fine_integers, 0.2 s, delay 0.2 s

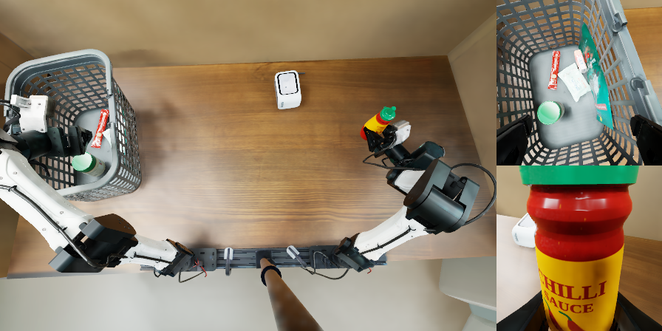R 416 -392 99, 89 41 -17, 42 -91 -1, 52. L 318 495 313, 59 -2 -81, -5 -100 0, 97. Camera 43 34 905, 29 1 -96, -2 -100 -2
41576,-39198,9920,-21593,-4634,-18149,5224,31777,49548,31302,29789,-711,9645,9730

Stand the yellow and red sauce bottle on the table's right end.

42760,-45857,8481,-22762,-2612,-18921,1168,31127,52940,26389,30379,1693,8710,9808
